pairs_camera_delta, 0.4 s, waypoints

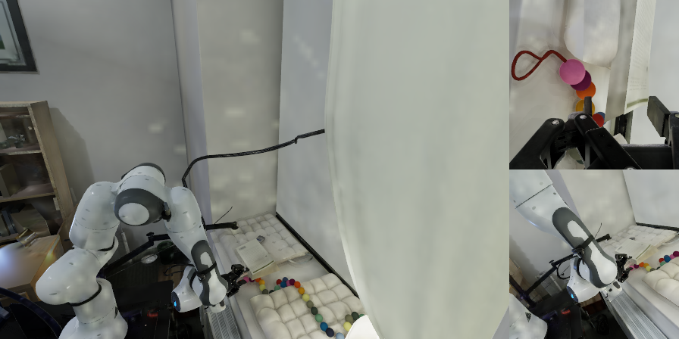R -42 484 1074, 68 6 73, 22 -97 -12, 56. Camera 896, 0 -94 -34

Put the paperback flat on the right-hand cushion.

position x=+32 y=-7 z=+33 rotation rx=-0.1 ry=-0.2 rz=-0.1 grip=-1
